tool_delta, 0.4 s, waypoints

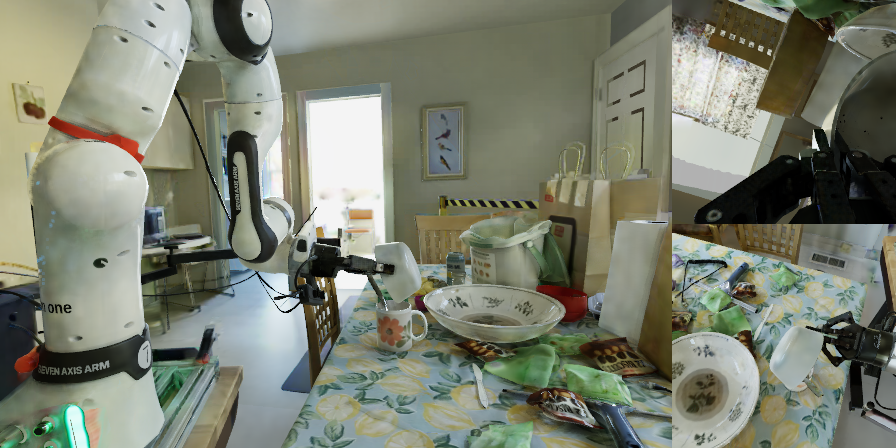R 107 184 787, 97 14 -22, 16 35 92, 7. Camera 380, 0 10 100, 100 4 0

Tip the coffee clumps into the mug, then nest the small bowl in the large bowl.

R493486535501513514493
